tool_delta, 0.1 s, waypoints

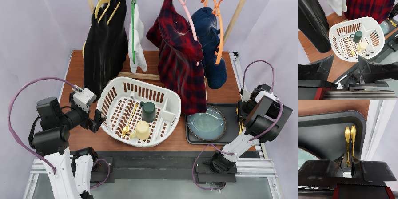R 520 940 394, 3 99 14, 100 -2 -9, 18. L -206 660 308, 51 47 72, 81 0 -58, 86. Camera 965, 1 88 48, 100 -1 0

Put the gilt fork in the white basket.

R494498507502496501500 L499500500501500500501
